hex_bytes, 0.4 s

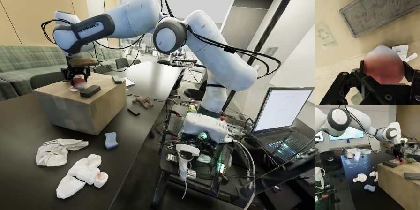R -462 292 613, -14 99 10, -50 1 -86, 74. Camera 595, 8 53 85, 99 -15 0

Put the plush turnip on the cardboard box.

7F27F97FE7F37E5809991
